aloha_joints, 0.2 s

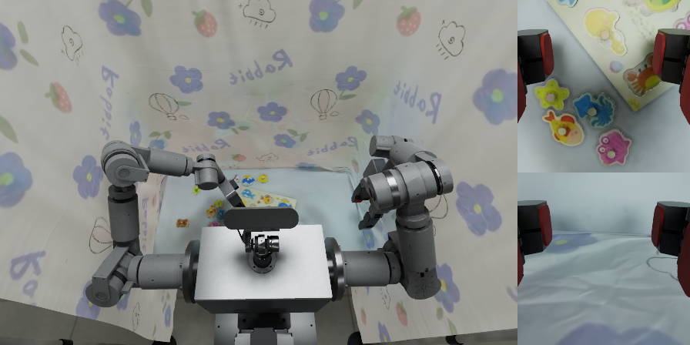R joints 59 108 -94 -100 24 -51 79, 313 -425 156, 2 1 -100, 100 3 2, 106. L joints -56 99 -149 106 41 44 -27, 420 125 73, 15 -14 -98, -85 -53 -6, 106. Camera -193 -5 1245, 55 1 -83, -1 -100 -2
[-0.979, 1.719, -2.596, 1.847, 0.715, 0.760, -0.463, 1.00, 1.034, 1.886, -1.640, -1.737, 0.414, -0.896, 1.371, 1.00]

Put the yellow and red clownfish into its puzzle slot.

[-0.988, 1.725, -2.545, 1.866, 0.619, 0.740, -0.310, 1.00, 1.034, 1.886, -1.640, -1.737, 0.414, -0.896, 1.371, 1.00]
